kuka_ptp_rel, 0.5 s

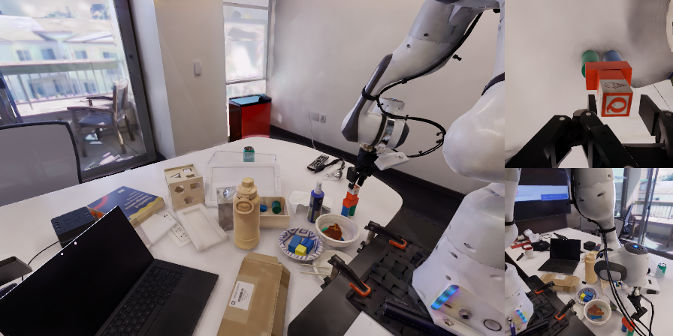R joints -45 28 5 -140 20 174 -48, 371 -324 155, 13 -1 -99, 24 97 2, 46. Camera 44 530 667, 65 -60 -48, -67 -74 1

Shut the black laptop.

PTP_REL {A1 5.35, A2 -8.14, A3 -2.95, A4 -3.73, A5 -0.82, A6 -4.32, A7 3.97}
GRIP(45.7)
